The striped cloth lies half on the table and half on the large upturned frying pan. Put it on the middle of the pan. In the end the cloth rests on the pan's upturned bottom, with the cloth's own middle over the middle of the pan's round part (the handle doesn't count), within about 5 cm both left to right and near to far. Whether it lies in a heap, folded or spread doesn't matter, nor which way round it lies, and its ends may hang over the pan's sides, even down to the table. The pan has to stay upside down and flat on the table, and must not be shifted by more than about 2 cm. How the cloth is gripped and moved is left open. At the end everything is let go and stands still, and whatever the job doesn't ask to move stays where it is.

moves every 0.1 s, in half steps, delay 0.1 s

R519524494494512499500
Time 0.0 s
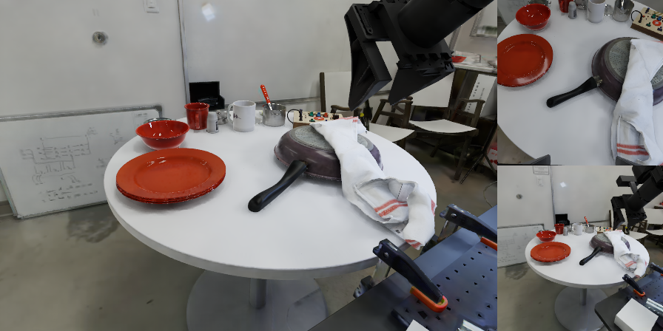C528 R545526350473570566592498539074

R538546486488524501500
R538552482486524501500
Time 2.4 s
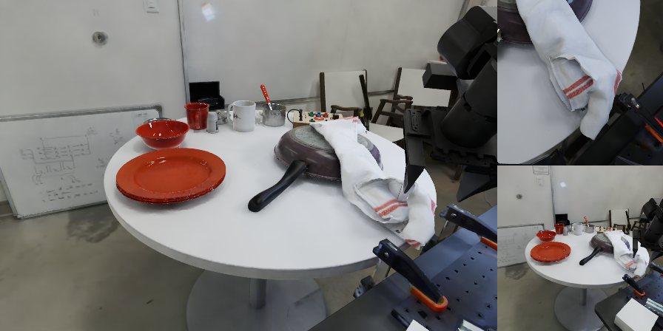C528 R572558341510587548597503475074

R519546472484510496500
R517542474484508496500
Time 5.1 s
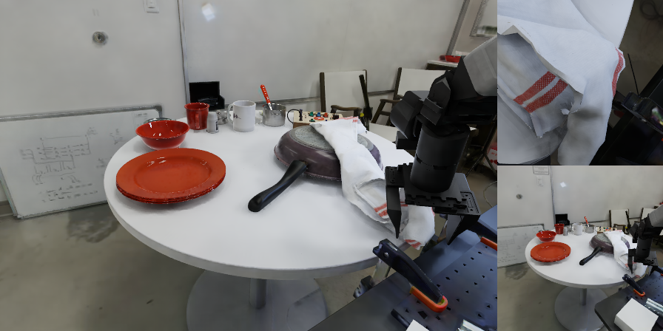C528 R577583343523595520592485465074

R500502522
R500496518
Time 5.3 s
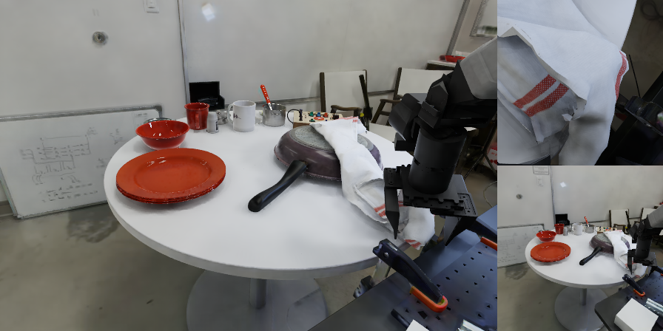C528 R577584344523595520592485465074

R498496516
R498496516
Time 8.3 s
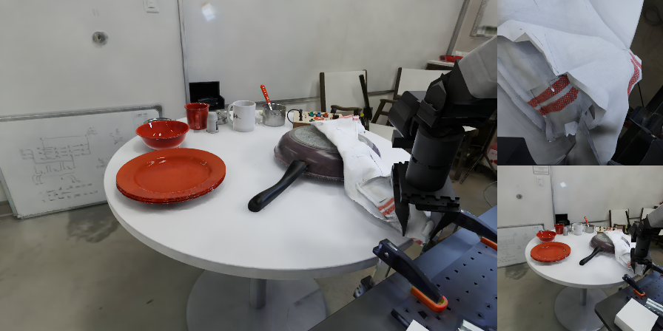C528 R577584347522595523593487466037

R498508496
R500508496
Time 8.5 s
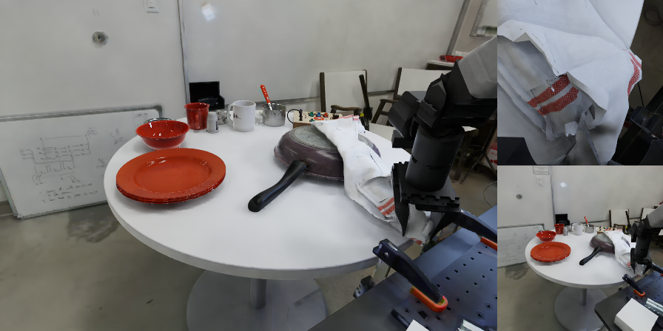C528 R577584347522595523593487466037

R500508496
R500508496
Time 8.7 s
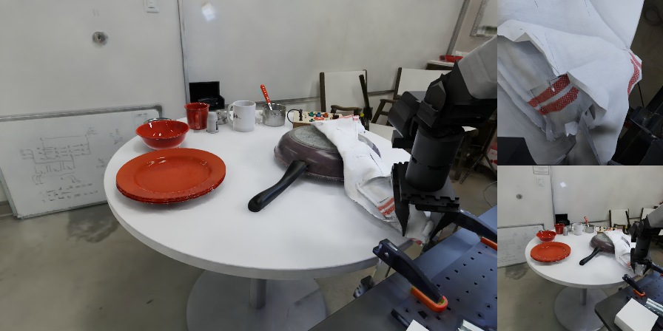C528 R577584347522595523593487466037

R500506496
R500504496
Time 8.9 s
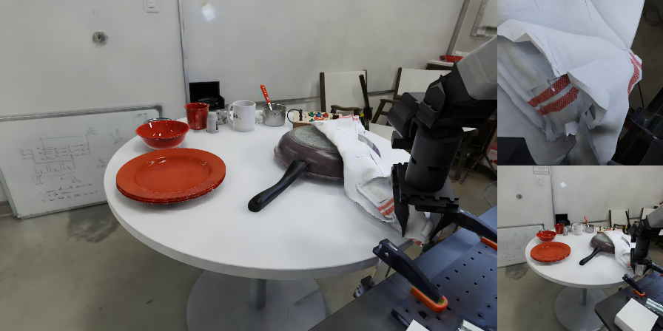C528 R577584347522595523593486466037

R502504496
R502502496
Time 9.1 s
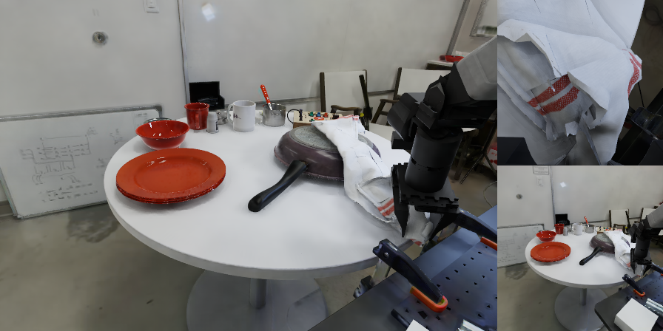C528 R577585347522595523593486466037

R502502496
R502502496
R502502496
R502502496
R502502496
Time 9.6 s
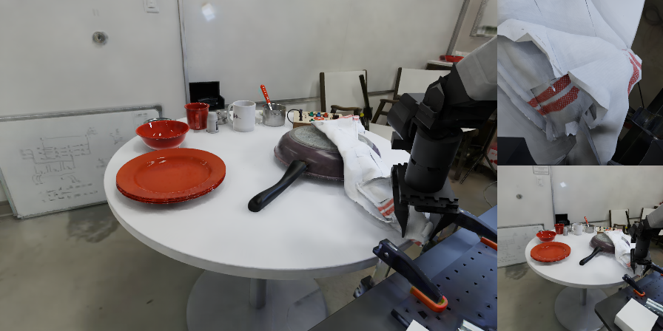C528 R577585347522595522593486466037

R502502496
R502502496
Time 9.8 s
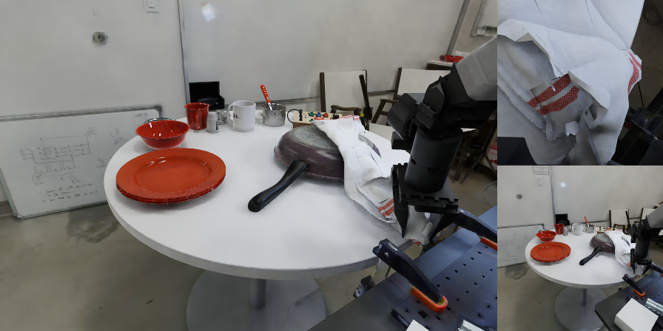C528 R577585347522595523593486466037

R502484496
R500466496
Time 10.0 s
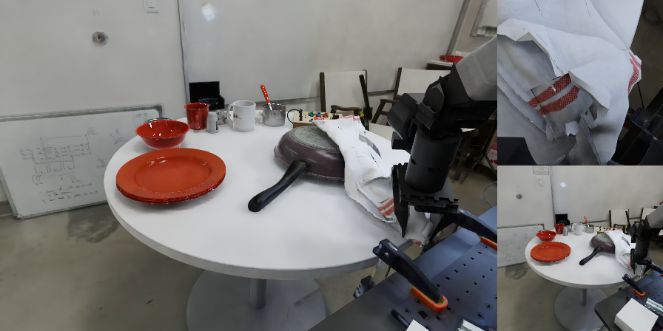C528 R577585347523595523593486466037

R500438500502500500490
R499414508508500501490
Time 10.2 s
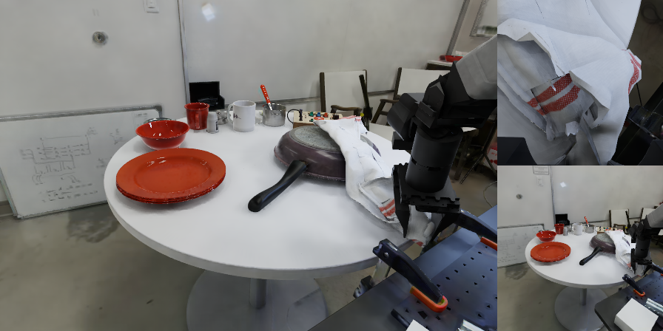C528 R577584346524595520593484465037

R496386522516498502490
R497372526518496500490
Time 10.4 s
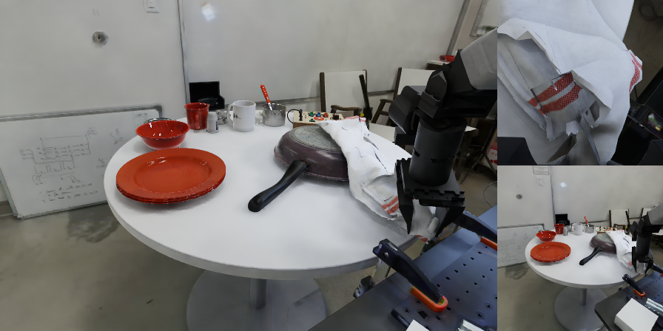C528 R577579345524595518592484465036

R494362538522496500490
R493356546524494498490
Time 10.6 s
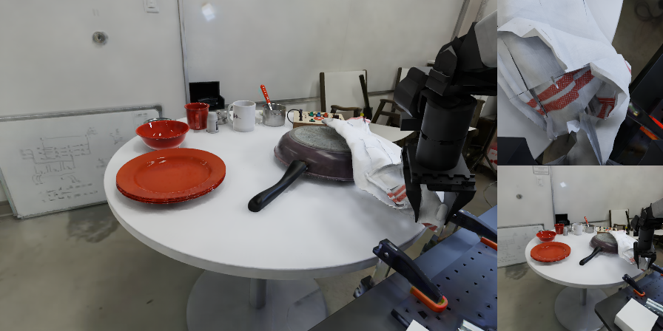C528 R578571344525595518592483465036

R492388541524494500490
R491428529520494502490
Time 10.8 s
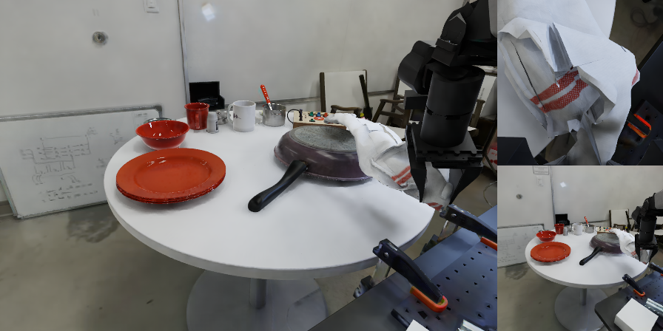C528 R578562347526594521592483464036

R491460511512494503490
R489468507508494503490
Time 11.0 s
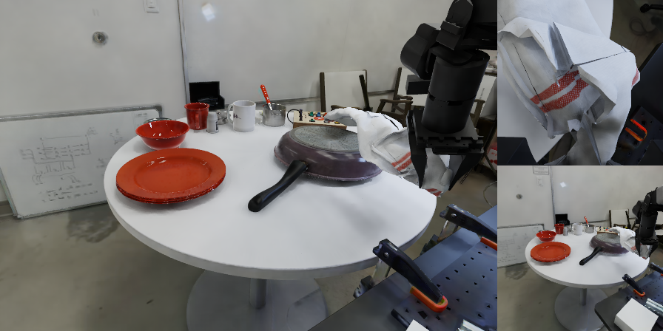C528 R578559349526593525592484464036

R489468507508494503490
R491470509510496503490
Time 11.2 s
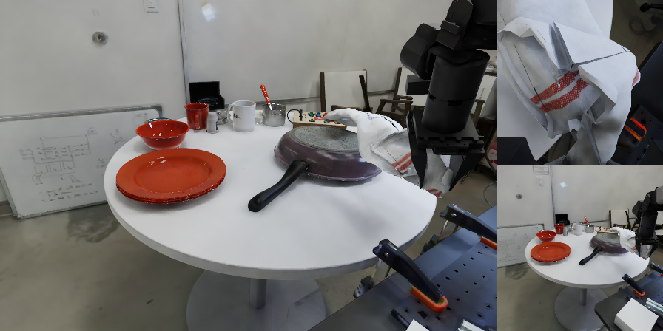C528 R578559349526593524592484464036

R493476509508496503490
R495486506
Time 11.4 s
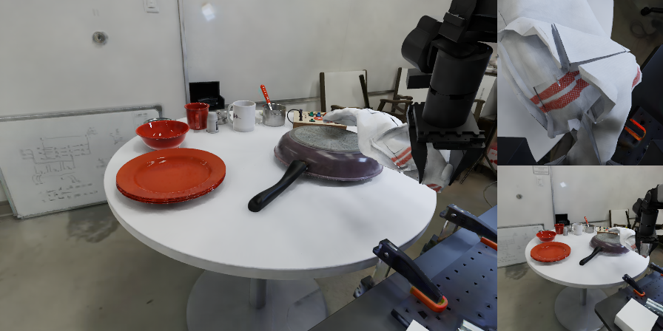C528 R577556350526593527592485464036

R496498502
R496502498
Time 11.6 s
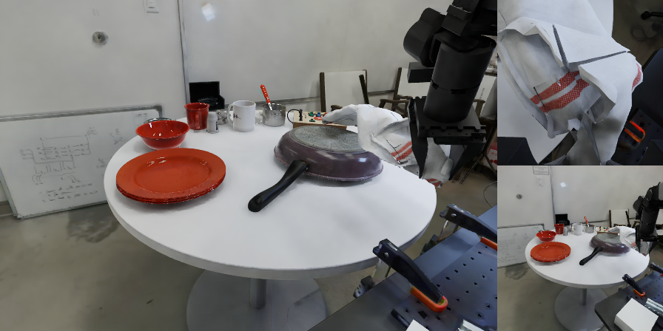C528 R577555350525592529592486465036

R498504498
R498504498
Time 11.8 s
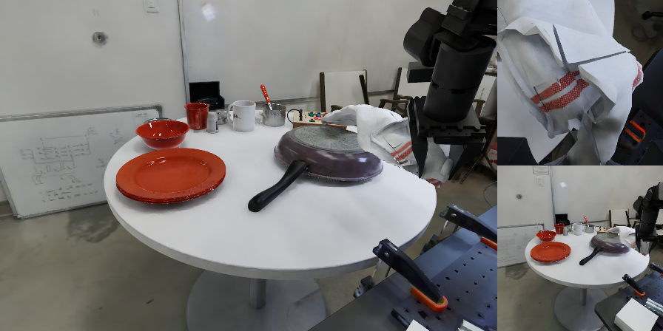C528 R577555350525593529593486465036

hold
hold
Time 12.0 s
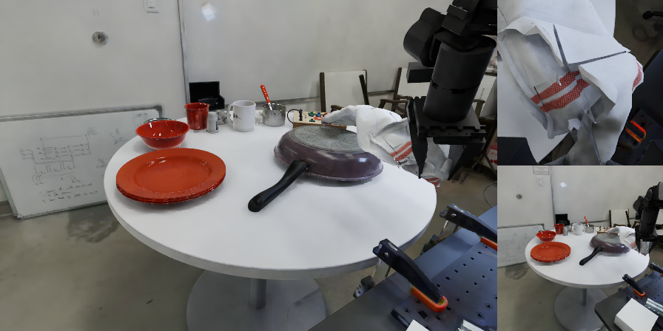C528 R577555350525593529593486465036

hold
hold
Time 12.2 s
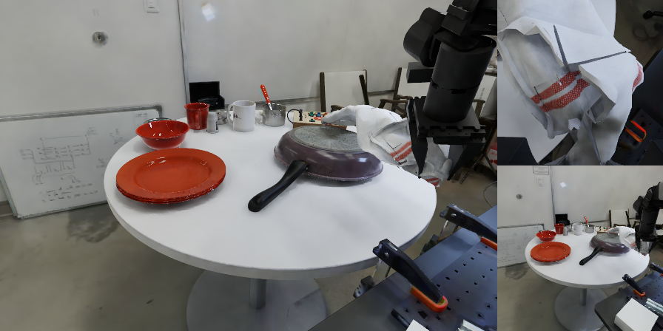C528 R577555350524593529593486465035

hold
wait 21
R487504527500496500490
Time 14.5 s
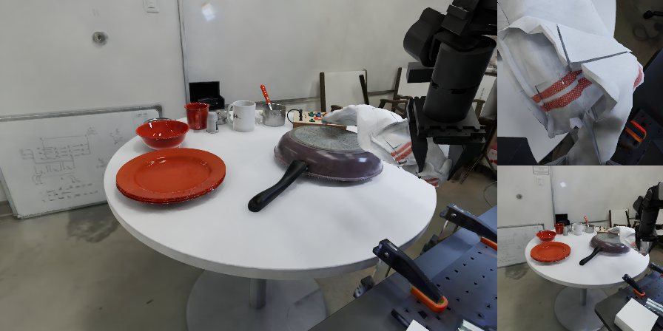C528 R577555350524593529593486465035

R473508552500492500490
R465508573502490500490
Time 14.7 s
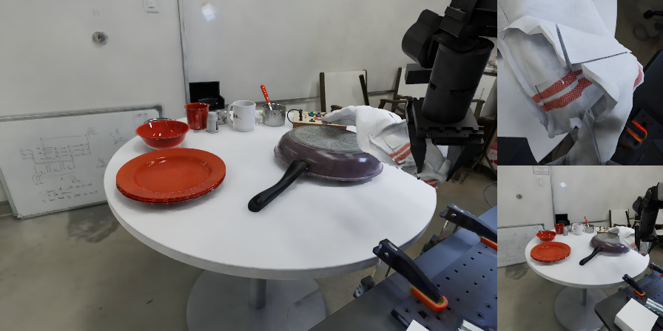C528 R576556351524593527593485467035

R461498587506488501490
R461492593508488503490
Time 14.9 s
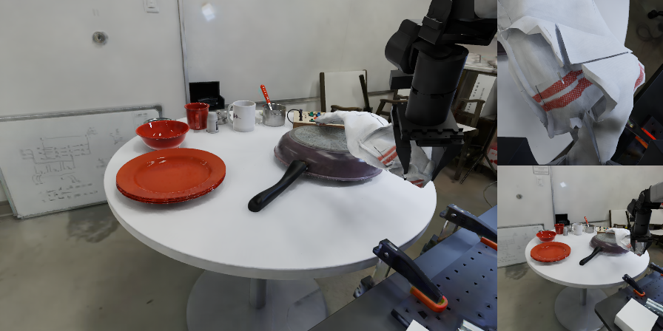C528 R573558356524593526594485469035

R461494591506488503490
R464500581504488502490
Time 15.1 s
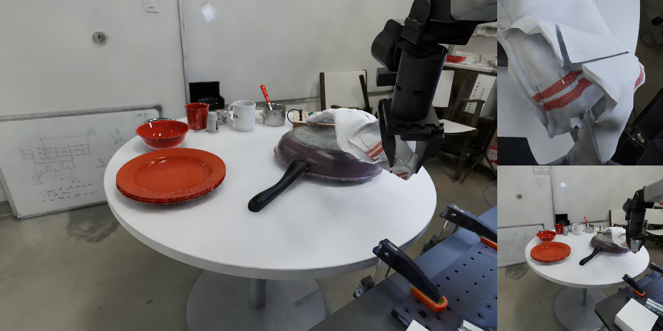C528 R570559363523593528595485472035

R469504569504488500490
R474504558502490500490
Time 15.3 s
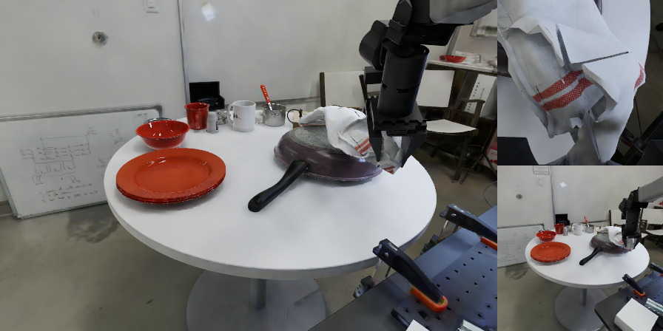C528 R567560369522593530595486474035

R479502550502492502490
R486502543502494502490
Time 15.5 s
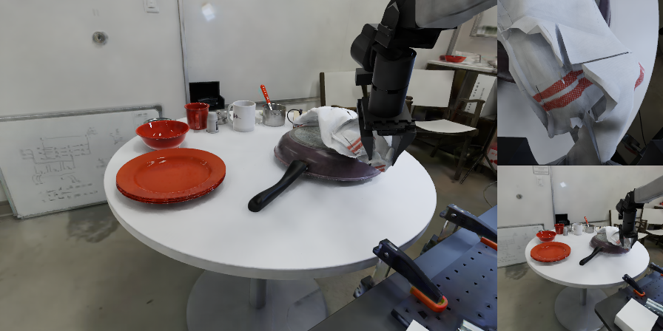C528 R565561374522593530596485476035

R489504533502494502490
R491506527
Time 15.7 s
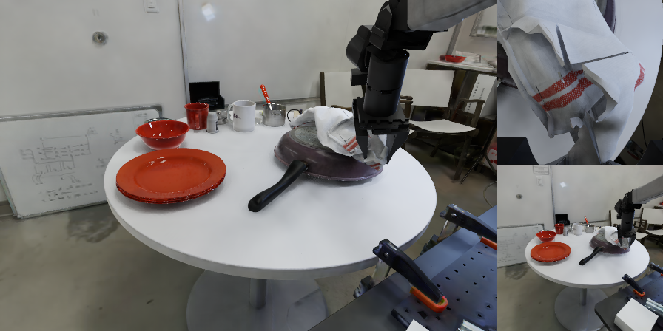C528 R565562375521593530596485477035

R491506527
R491506529
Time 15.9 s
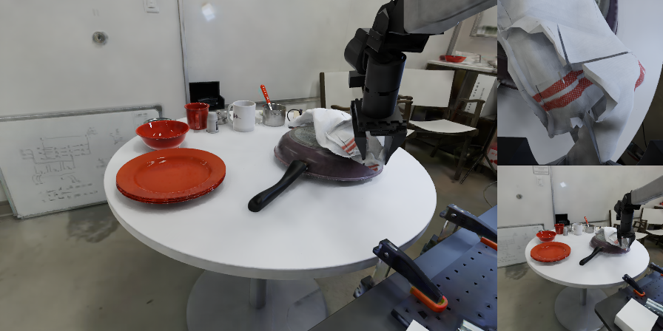C528 R564563376521593530596485478035

R491504529
R491504531
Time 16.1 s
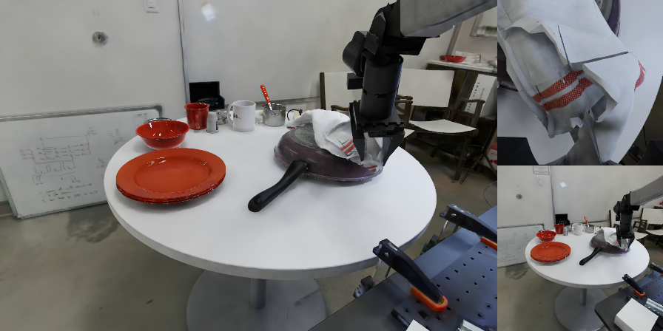C528 R564564377521593529596485478035

R491502527506496503490
R492500523504496502490
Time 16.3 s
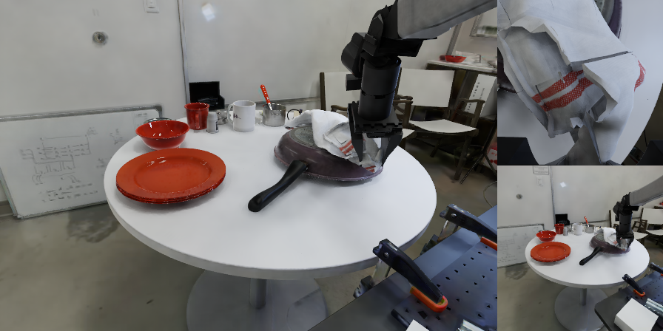C528 R564564378521593529596485478035

R494496518
R494496516
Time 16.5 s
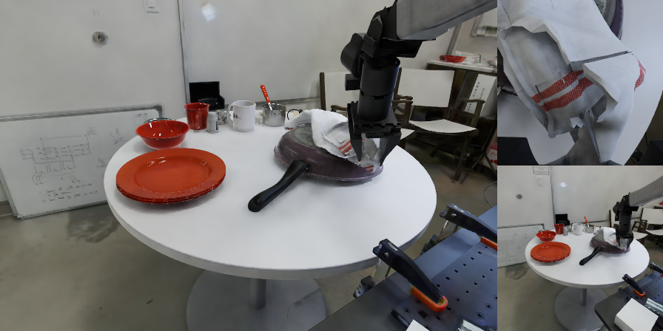C528 R564565379521593530596485478035

R495496514
R495496514
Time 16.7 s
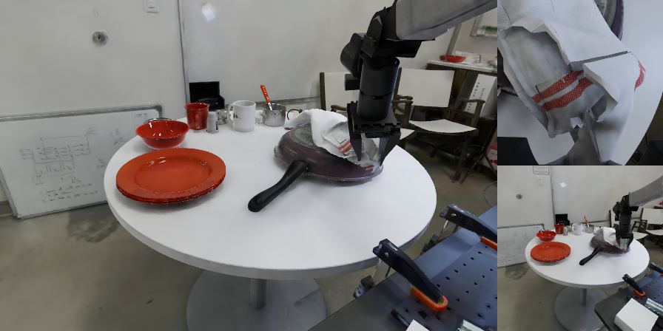C528 R564565379521593530597485478035

R495498510
R497498506
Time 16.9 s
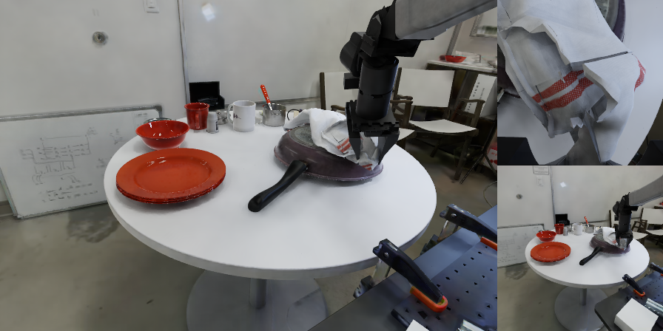C528 R563564380520593531597486479035

hold
hold
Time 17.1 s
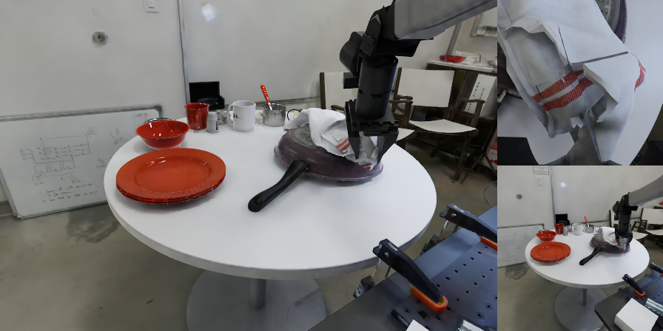C528 R563564381520593531597486479035

hold
hold
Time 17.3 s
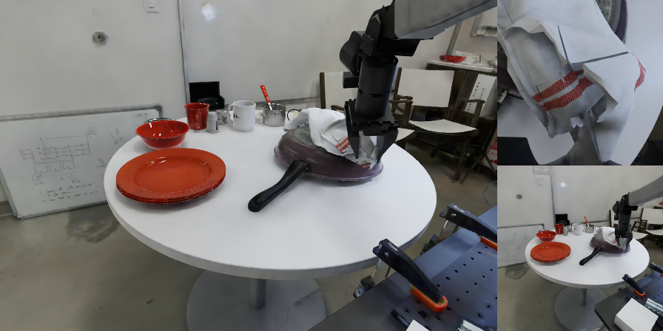C528 R563564381520593531597487479035

hold
R500500500500502500539
R500500500500502500539
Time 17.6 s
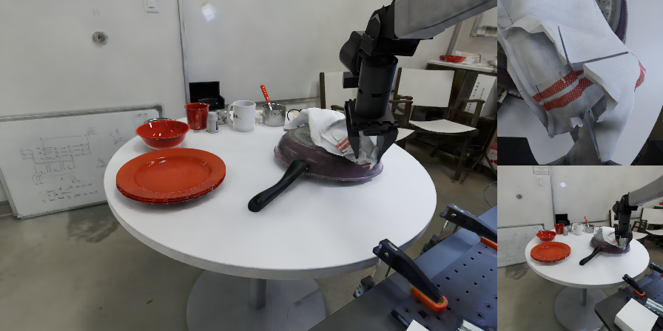C528 R563564381520593531597487479036

R500500500502502500536
R500502500500502500514
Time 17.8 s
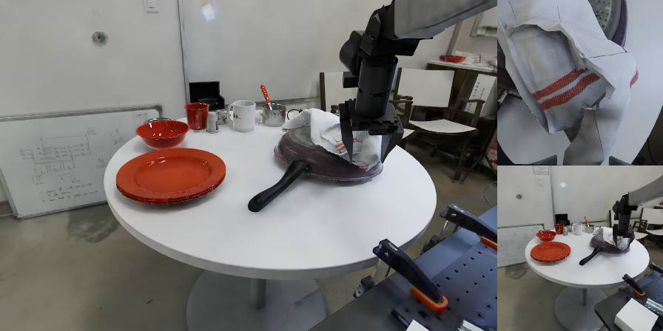C528 R563564381520593531597487479067

hold
hold
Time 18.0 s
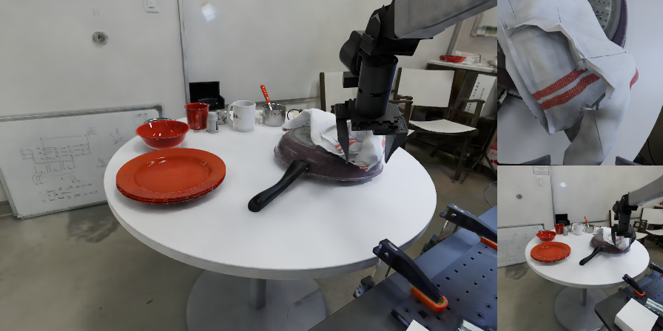C528 R563564381520593531597487479074

hold
hold
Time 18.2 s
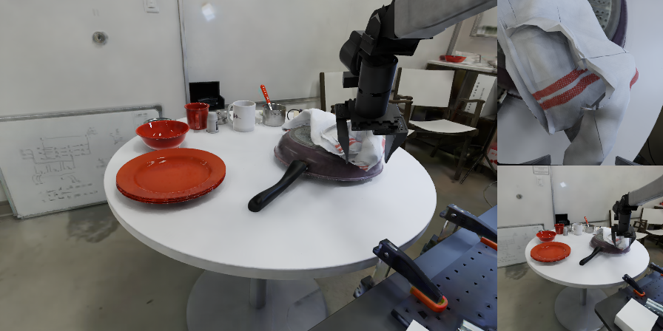C528 R563564381520593531597487479074

hold
hold
